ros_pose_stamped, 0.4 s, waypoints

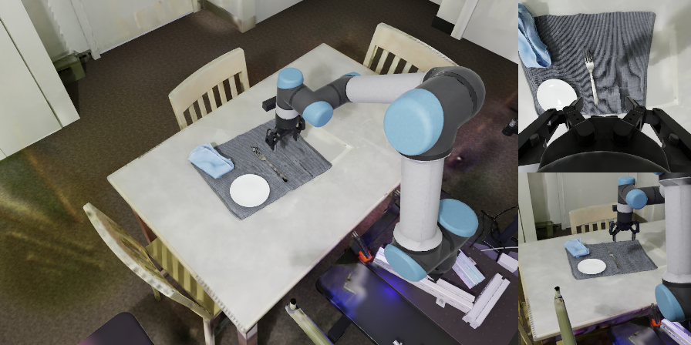R 568 63 126, 0 0 -100, -20 -98 0, 85. Camera -32 759 1162, 44 -42 -80, -69 -72 0
pose: {position: {x: 0.5680, y: 0.0628, z: 0.1257}, orientation: {x: -0.995, y: 0.101, z: 0.000, w: 0.001}}
gripper: {position: 0.0849}

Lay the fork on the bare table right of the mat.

pose: {position: {x: 0.5993, y: 0.0978, z: 0.0454}, orientation: {x: -0.999, y: 0.041, z: 0.000, w: 0.000}}
